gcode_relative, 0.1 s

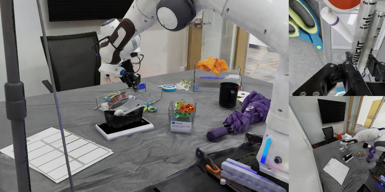R 762 44 73, 9 -39 -92, 97 26 -1, 30. Camera -402 681 502, 81 -48 -33, -51 -86 0

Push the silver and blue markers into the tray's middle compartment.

G91 G1 X-0.6 Y0.0 Z-3.0 A0.0 B0.0 C0.0 S0.0
